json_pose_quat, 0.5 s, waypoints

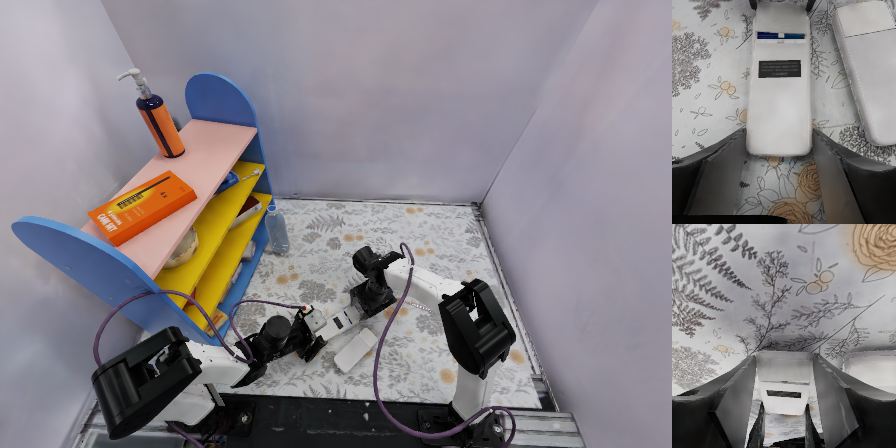R 284 -64 27, 6 6 -100, -83 -55 -9, 46. L 210 52 24, 51 -74 -44, -83 -56 -1, 53. Camera -75 8 859, 64 1 -77, 4 -100 1
{"right": {"position": [0.284, -0.064, 0.027], "rotation": [0.043, -0.880, 0.473, -0.014], "gripper": 0.046}, "left": {"position": [0.210, 0.052, 0.024], "rotation": [0.246, 0.746, -0.402, 0.471], "gripper": 0.053}}

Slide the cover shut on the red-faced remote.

{"right": {"position": [0.278, -0.067, 0.027], "rotation": [0.034, -0.879, 0.475, -0.012], "gripper": 0.035}, "left": {"rotation": [0.246, 0.747, -0.400, 0.470], "gripper": 0.040}}
